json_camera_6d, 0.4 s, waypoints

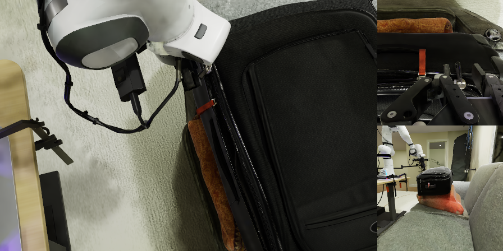R 2 -99 754, 18 24 95, -28 -91 29, 35. Camera 1049, 0 -37 -93
{"arm": {"position": [0.002, -0.099, 0.754], "rotation": [-0.942, 0.322, 0.092, -0.285, -0.915, 0.286], "gripper": 0.035}}

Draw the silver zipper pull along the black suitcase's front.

{"arm": {"position": [0.011, -0.091, 0.801], "rotation": [-0.944, 0.319, 0.090, -0.282, -0.916, 0.286], "gripper": 0.035}}
